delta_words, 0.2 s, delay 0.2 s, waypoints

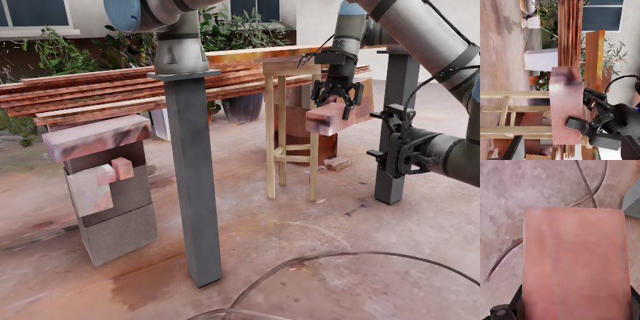R 251 226 929, -24 94 -23, -71 -1 70, 82. L 302 227 759, -40 0 91, 0 -100 0, 88. Camera 789, -2 35 94, 100 5 0

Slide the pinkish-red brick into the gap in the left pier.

R cw 1 close 40 L left 40 away 90 tipaway 0
